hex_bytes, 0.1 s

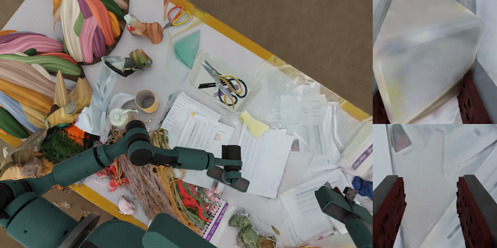R 484 743 -135, 23 87 43, 88 0 -48, 24. L 160 945 -137, 7 98 -19, 90 -14 -41, 22. Camera 972, 0 99 11, 100 0 0

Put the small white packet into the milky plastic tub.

800800800800800800BE680080C7C2800800800D02
